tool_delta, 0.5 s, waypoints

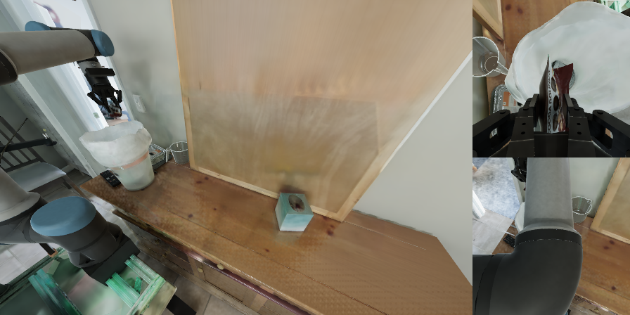R -588 240 701, 29 93 -21, -50 -4 -86, 26. Camera 639, 3 58 81, 100 -5 0

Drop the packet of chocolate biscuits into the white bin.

R533557586504499503474
